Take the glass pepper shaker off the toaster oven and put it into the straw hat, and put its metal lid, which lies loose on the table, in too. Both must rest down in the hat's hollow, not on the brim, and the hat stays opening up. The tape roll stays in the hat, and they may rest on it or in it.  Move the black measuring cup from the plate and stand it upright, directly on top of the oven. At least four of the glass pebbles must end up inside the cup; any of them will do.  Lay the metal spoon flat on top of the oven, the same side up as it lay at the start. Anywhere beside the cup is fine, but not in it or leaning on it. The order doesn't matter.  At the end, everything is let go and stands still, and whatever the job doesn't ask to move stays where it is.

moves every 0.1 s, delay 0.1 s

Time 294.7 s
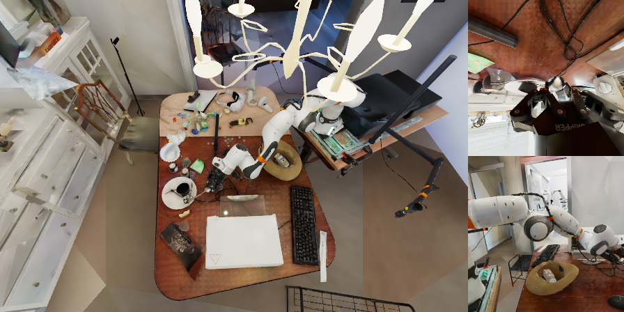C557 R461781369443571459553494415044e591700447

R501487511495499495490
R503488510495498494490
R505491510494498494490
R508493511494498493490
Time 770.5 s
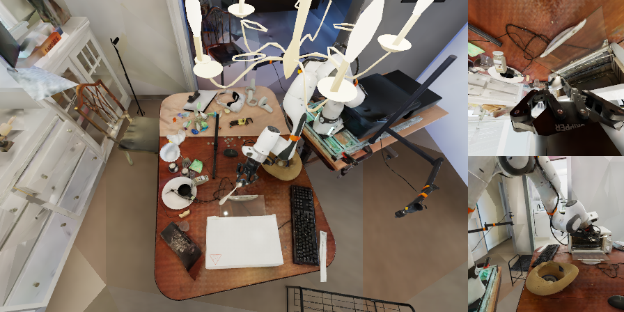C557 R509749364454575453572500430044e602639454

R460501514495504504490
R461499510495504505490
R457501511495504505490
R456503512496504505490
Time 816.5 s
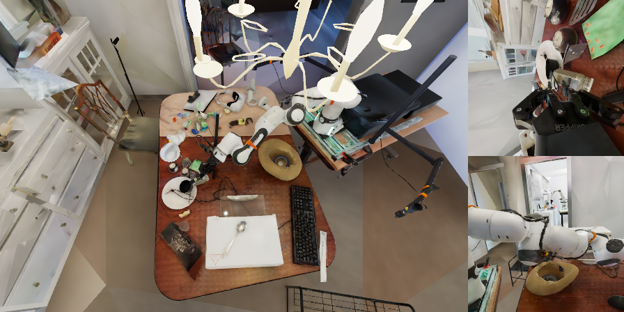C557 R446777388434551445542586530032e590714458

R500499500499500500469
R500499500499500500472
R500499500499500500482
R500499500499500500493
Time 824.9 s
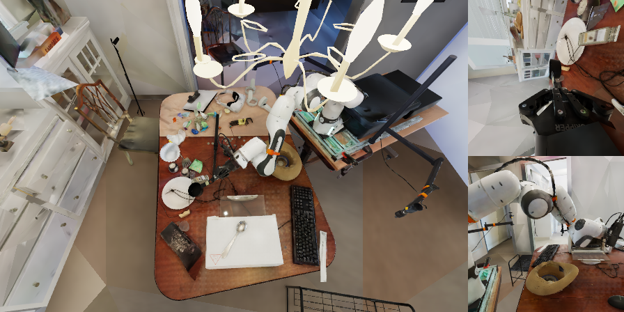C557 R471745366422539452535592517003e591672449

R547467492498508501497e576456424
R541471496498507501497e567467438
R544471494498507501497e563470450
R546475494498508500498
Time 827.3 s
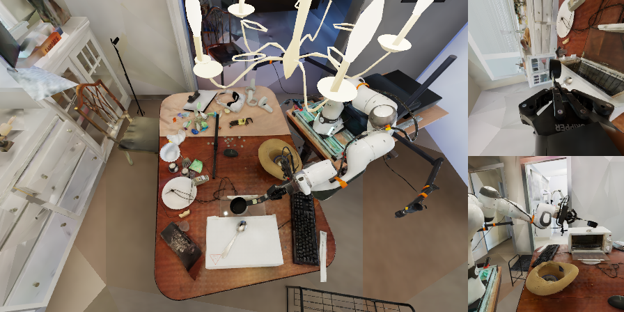C557 R533717327411532469534594500003e678677406

R521515496503501510498
R514514501503501508498e521548506
R516515498503501509498
R516516496503501510498
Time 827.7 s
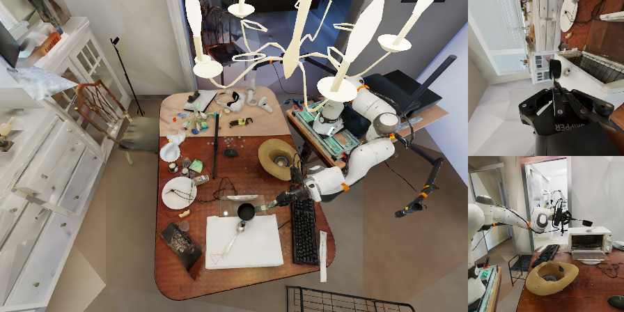C557 R542718321409526467527596500003e686689407

R519516492502501511498
R512516496502501510498e509539510
R512517496502501510498
R510516497502501510498
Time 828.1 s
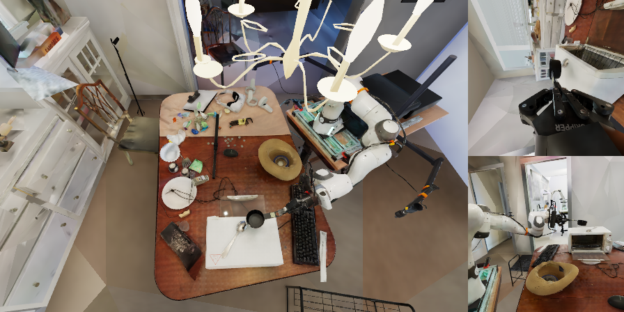C557 R552721313408517464519598500003e692700410

R513514495501501510498
R508511501501502507498
R510515499501502507498
R511520497501502507498
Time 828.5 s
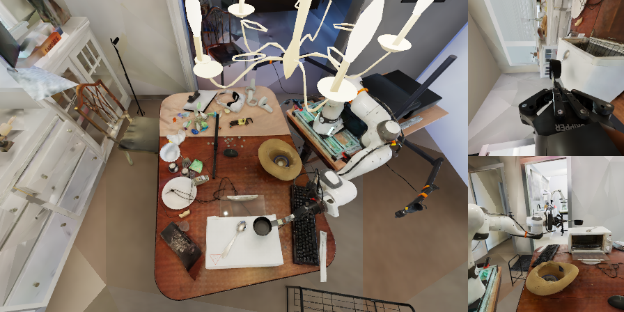C557 R560723306408509462509600500003e694703412

R507522497501502506498
R499528498502503503498
R491532501502503501498
R485534503503504500498
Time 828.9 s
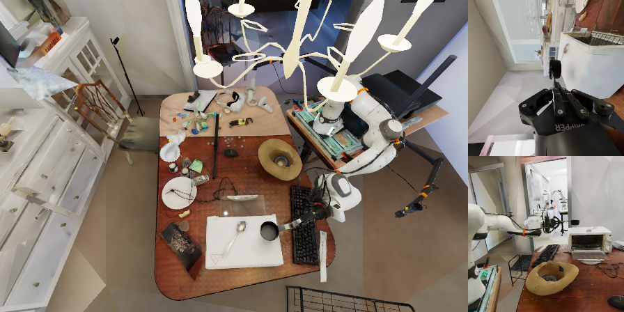C557 R567726302408502461503600498003e696702413

R481536506504504499498
R480534507504504499498
R480530508504504499498
R481527509504504499498e486491492
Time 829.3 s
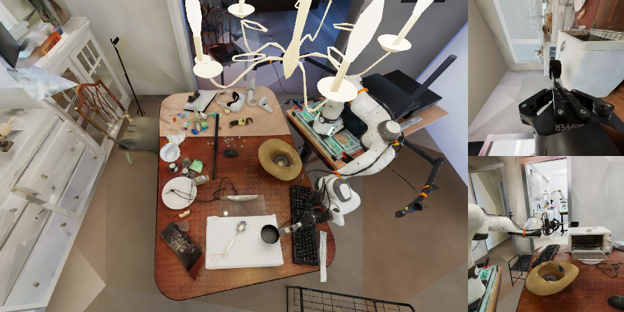C557 R567731300408501461502600498003e694703412

R482527510504503499498e487489492
R483527511503504498498
R483527512503504496498
R483526512503505495498
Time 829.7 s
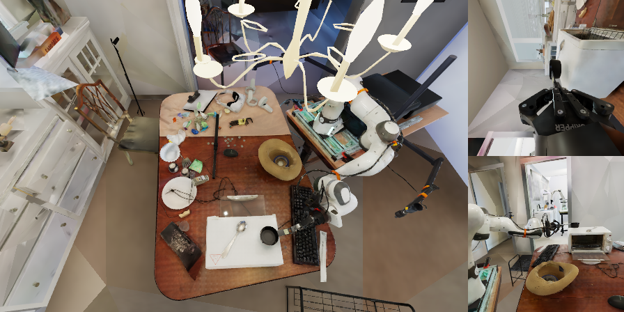C557 R567734299408499460500600497003e692703411

R483523513504505496498e489483492
R483520513504505496498e490483493
R484518513504505495498
R484516513504505495498
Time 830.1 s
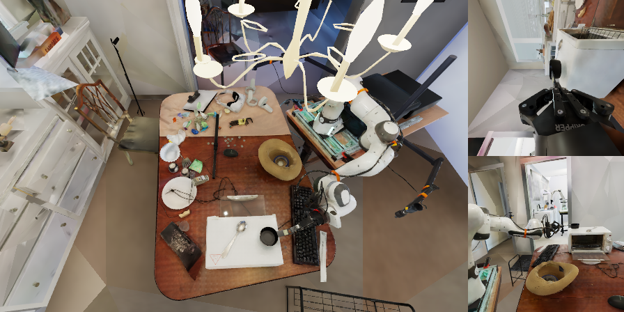C557 R567736299408498460499600497003e692703411

R484517514504505495498
R484518514504505496498
R486516512504504496498
R491510508503502497498
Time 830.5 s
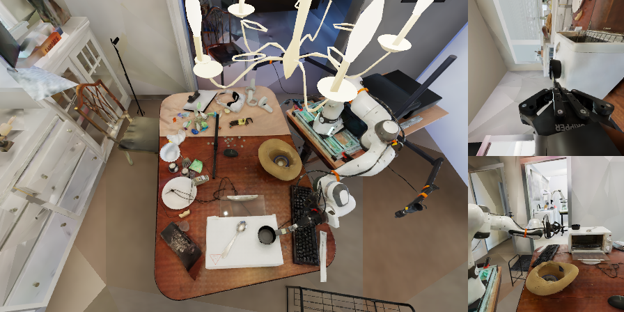C557 R565738300407501462502600498003e691701410

R496504504503501499498
hold
R502502500
R501502500
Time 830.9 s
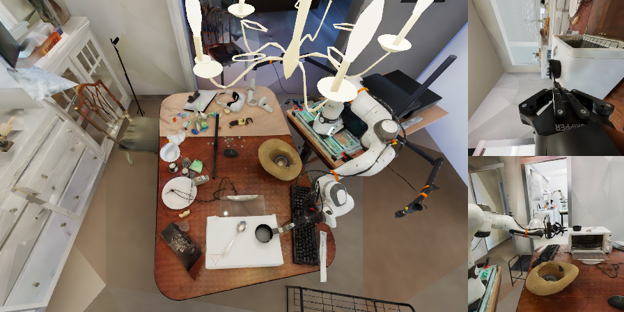C557 R563740302407504464504600501003e689699409

R501502501
hold
hold
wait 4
R501501501500500500523
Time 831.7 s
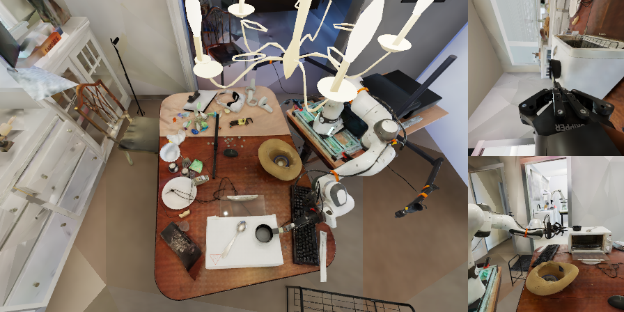C557 R563740302407504464504600501003e689699409

R501501501500500500523
R500501501500500500521
R500497500499500501511
R499495500
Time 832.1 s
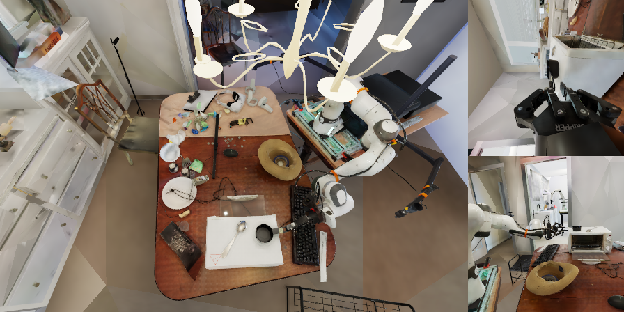C557 R563741302407505464504600502026e690699409

R499495500
R499495500
R499495500
R499496500
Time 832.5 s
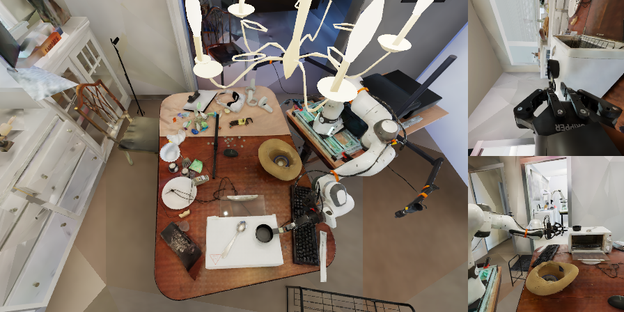C557 R563741302407504464504600502027e690699409

R499498500
hold
hold
R510500504
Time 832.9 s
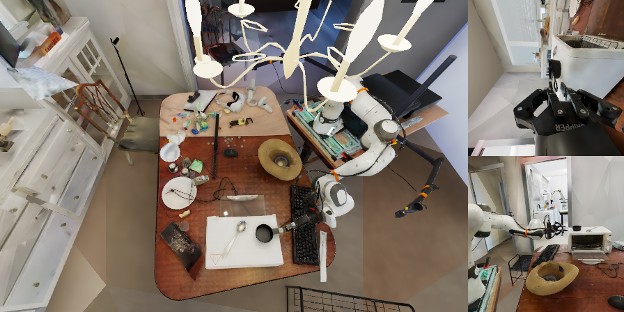C557 R563740302407503464503600501027e690699410

R519500507
R532497513499502497500
R540494518498504495500e533463511
R532496517498504495500e525460507
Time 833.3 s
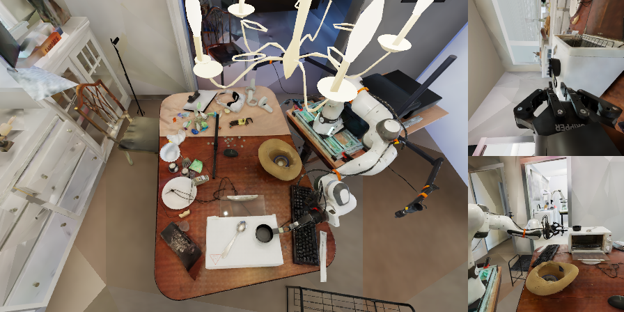C557 R568739303407502463502600500027e694699411

R521500524499506492500
R510502529499507489500
R495507538498509487500
R487511544497509485500
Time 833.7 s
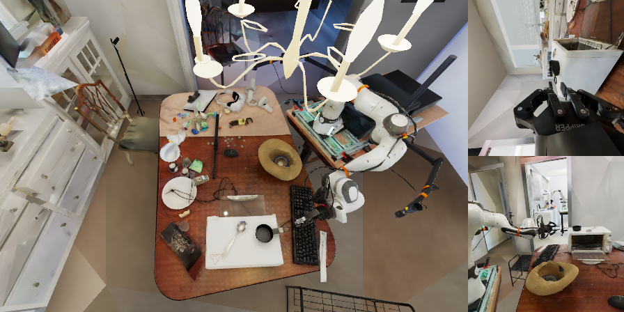C557 R575738309406503467505600496027e701693414

R484514545497509485500
R484516546497509484500e495456498
R486517546497509484500e493455498
R487518545497508483500
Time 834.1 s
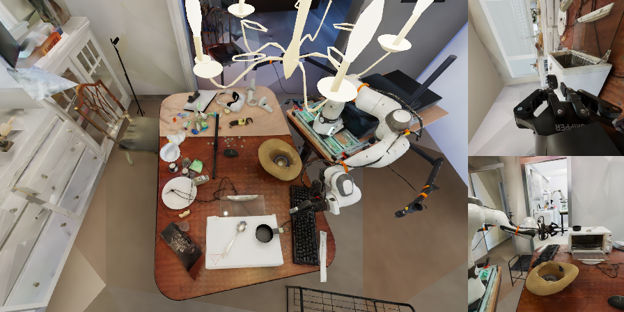C557 R568739322403510476513599491027e702687414

R492515533498506485500
R490515533497506485500
R489516535496506484500
R486518540496507483500
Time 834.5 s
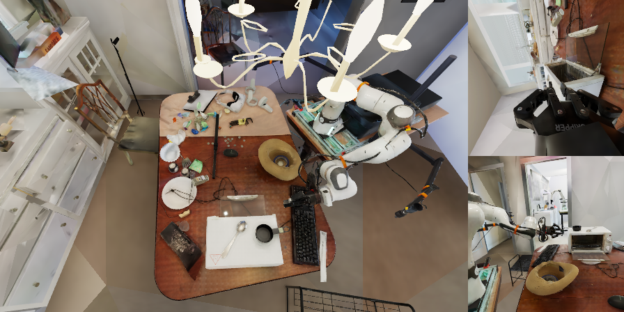C557 R564742333403518482521597486027e702681414

R490516532497506485500
R490516532497506485500
R490516533496507485500
R488517538495508484500
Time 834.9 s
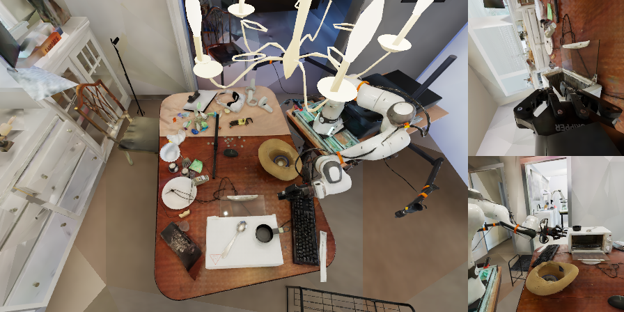C557 R558744344404526488528594480027e699676413

R491515530496506485500
R491515531496506485500
R490516532495507484500
R489517537495508484500
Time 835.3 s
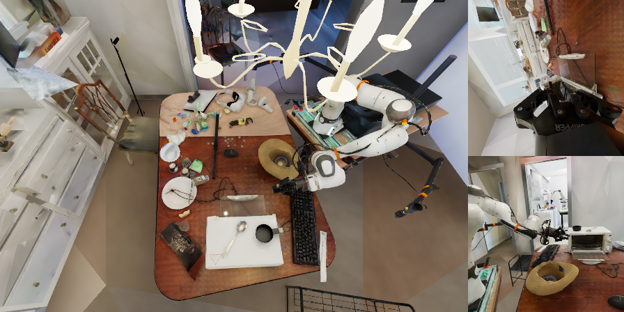C557 R553747356406534495534590474027e695671412

R493515529495506485500
R492515529495506485500
R492515531494506485500
R490516536494507484500
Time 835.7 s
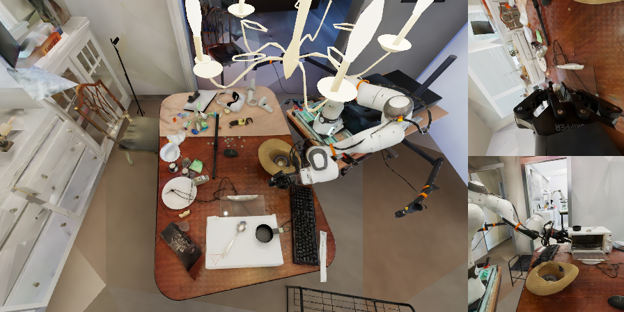C557 R548750366409541499539587469027e691666411

R493514528495506486500
R492513528494506485500
R492513528494506485500
R490514533494507484500
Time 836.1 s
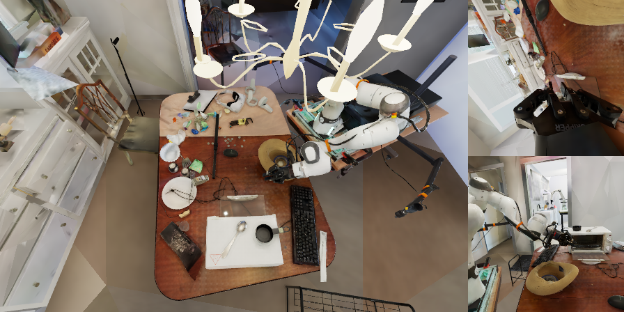C557 R543753377413549504544582462027e684662410

R493512525495505486500
R493512526495505485500
R493511527494504485500
R491512532494505484500
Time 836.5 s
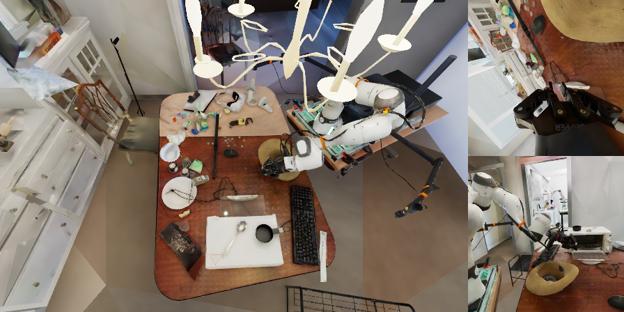C557 R539756388418556509547576454027e676657410

R494509524495503486500
R493509525495503486500
R494508526494504486500
R492510530493504485500
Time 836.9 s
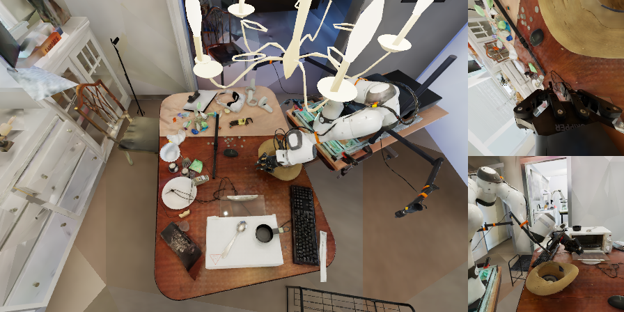C557 R534759399424564513549569448027e665651411

R495507522494503487500
R494506523492505485505
R494505524491507484505
R495503519491506485505
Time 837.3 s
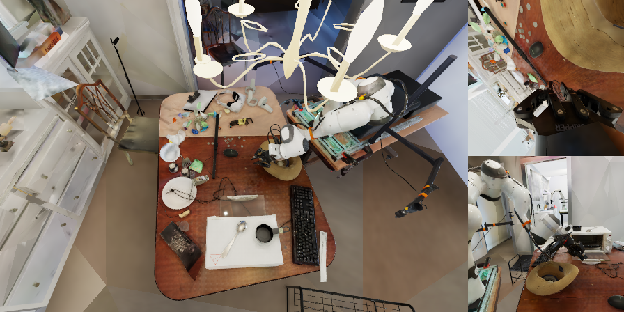C557 R531764410432571516551562440029e653645415

R492500523490508484500
R490497526489510484500
R491494518491507487500
R487491520490508487500
